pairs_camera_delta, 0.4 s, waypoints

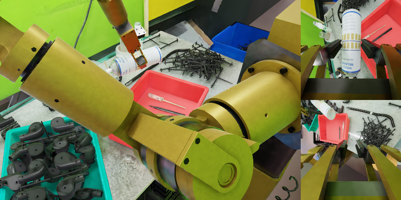R 238 -336 880, -29 86 42, 30 -34 89, 24. L -43 -144 832, 15 25 96, 49 82 -29, 56. Camera 670, 1 -74 -67

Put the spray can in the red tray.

R: position x=+0 y=+0 z=+0 grip=+1 | L: position x=+59 y=+117 z=+1 rotation rx=-8.8 ry=+9.4 rz=+3.6 grip=-11
